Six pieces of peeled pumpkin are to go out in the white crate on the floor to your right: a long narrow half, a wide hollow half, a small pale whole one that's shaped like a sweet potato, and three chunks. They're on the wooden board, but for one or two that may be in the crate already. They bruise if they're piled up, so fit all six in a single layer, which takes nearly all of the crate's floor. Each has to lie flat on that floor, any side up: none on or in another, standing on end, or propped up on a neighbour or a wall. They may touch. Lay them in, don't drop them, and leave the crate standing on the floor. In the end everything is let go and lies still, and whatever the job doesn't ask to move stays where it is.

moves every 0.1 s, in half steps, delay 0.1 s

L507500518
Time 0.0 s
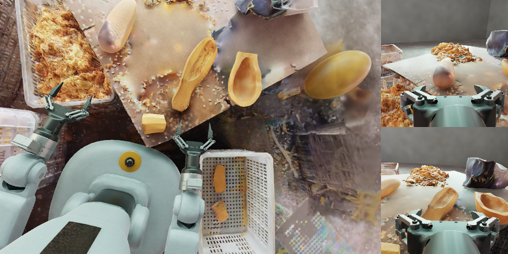C582 R528678267511527596599497489102e501657106 L427680294538526589592499461102e368660144

L514498537496500502500
L519496555488500505500e475540586
L524492565484502505500e469544610
L530488568482504507500
L528490568480504507500
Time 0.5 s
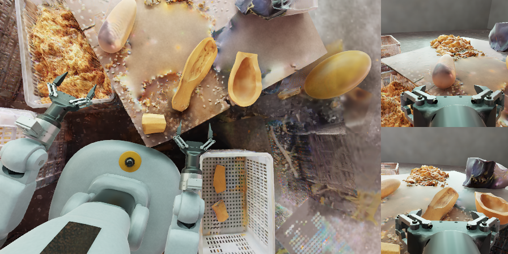C582 R528678267511527596599497489102e501657106 L432682306537540584592498460102e366666157

L526486571480502507500e414496675
L500500500500500500500
L500500500500500500500
hold
L502508492
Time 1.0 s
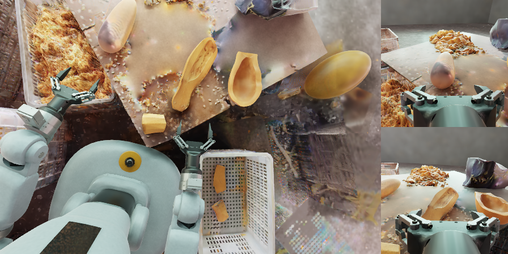C582 R528678267511527596599497489102e501657106 L433682306537542583592494461102e368669162

hold
hold
L498500494502500498500e499494486
L487498479510498497500e499482454
L476498459518498497500e497464418
L470502442518500497500e498450402
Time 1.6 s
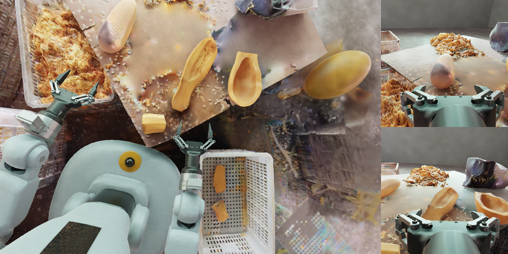C582 R528678267511527596599497489102e501657106 L431681303538534586592496461102e369666155

L470502440516500501500e499448410
L477500455512500501500e498460438
L491502479e498482472
L496502494
hold
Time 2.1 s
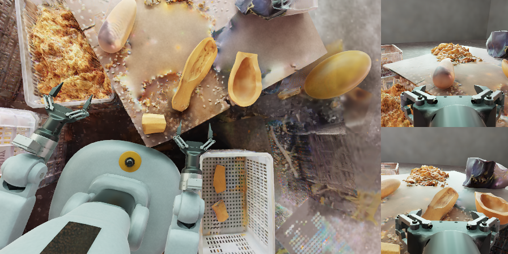C582 R528678267511527596599497489102e503658107 L427680294538526589592499461102e368658141

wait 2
R501502520498498500500
R502504540498496500500
R502500562494486500500e584532557
R500502570488476501500e612530569
R504496570486468497500
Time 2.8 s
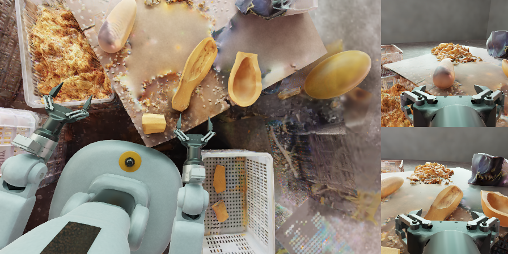C582 R527680276501533594600498499102e514661116 L427680294538526589592499461102e368658141

R504498564486468497500
R508498562486468495500
R504498560484466495500e624482593
R502500560484466493500e626468599
R498502560483468491500
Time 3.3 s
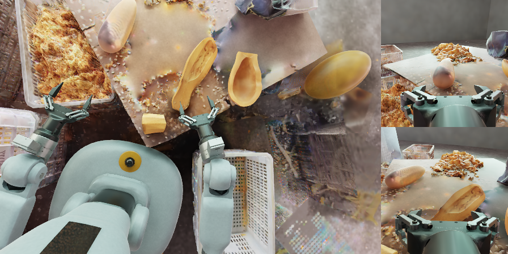C582 R525681290474547584595498530102e542661137 L427680294538526589592499461102e368658141

R485506557483468491500
R479502553485466491500e584450605
R468504534485466489500e576444590
R463508516485466487500
R453508493485466487500
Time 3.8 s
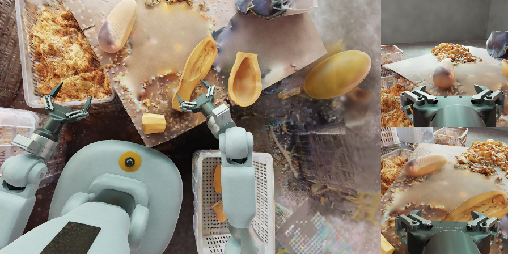C582 R517684298455561565581498558102e562650159 L427680294538526589592499461102e368658141

R457506481485468487500
R460502470487466487500e543444548
R464502468487466487500e541442546
R470504464489466483500
R466502462489466483500
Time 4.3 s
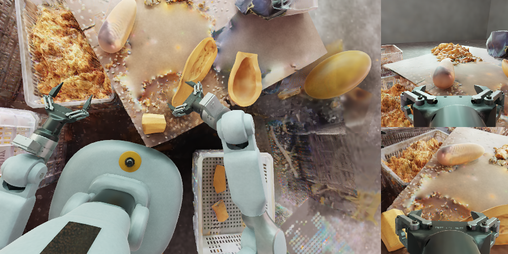C582 R507686290447574541560498580102e570639172 L427680294538526589592499461102e368658141

R466500460491466483500
R466500462493466484500
R466502460493466484500
R466502460493464482500e509464548
R464504460495464482500e507462548
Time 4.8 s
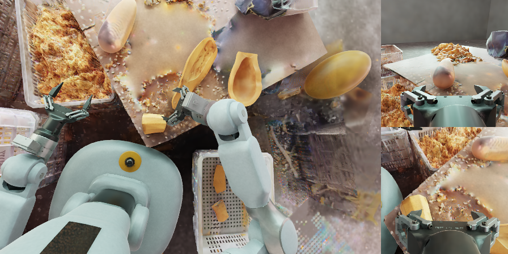C582 R499687279449584518532499595102e573632182 L427680294538526589592499461102e368658141

R466508460497464480500
R463514458497464480500
R462514460497464482500
R468522464499470486500e498472538
R474524471501478490500e502472528
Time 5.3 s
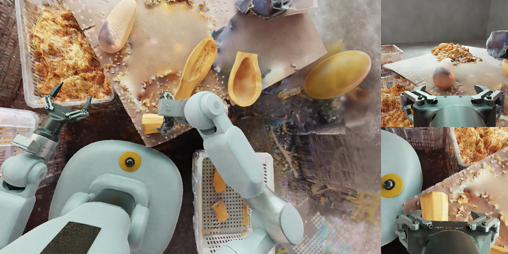C582 R490691269460592503503498600102e572626192 L427680294538526589592499461102e368658141

R484524475499484490500
R489516485500488492500
R489516491500492496500
R494516494
R496518494e504482506
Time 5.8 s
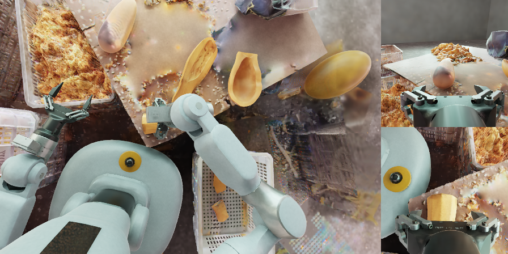C582 R488696265465594499494499600102e572623196 L427680294538526589592499461102e368658141

R498518494500498498500e504480508
R504516498
R500514500502496498500
R498514498
R498510496
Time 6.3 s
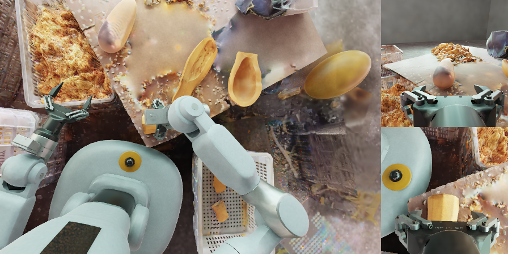C582 R487700264466594499492498600102e572622197 L427680294538526589592499461102e368658141

R500504498e502492504
Re502490504
hold
hold
hold
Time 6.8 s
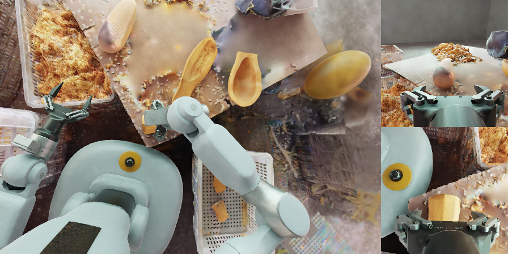C582 R487700264466594499492498600102e572621197 L427680294538526589592499461102e368658141

hold
R500516500
R500532498
R498544492
R498542492
R498534494
R498528496
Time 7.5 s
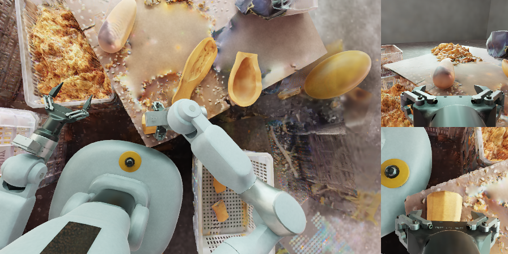C582 R487708264466594499492498600102e572624197 L427680294538526589592499461102e368658141

R498522496
R498520496
R498518498
R498518498
R498518498
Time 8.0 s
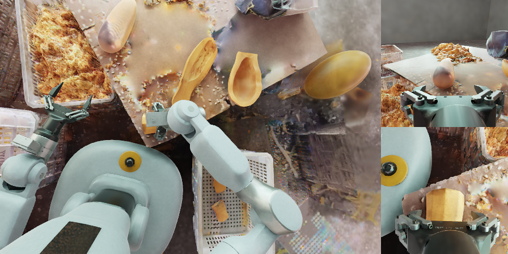C582 R487712264466594499492498600102e571625197 L427680294538526589592499461102e368658141

R498514496
R498508496498502500460
R498504498500502500460
R498502498500500500460
R498502498500500500460
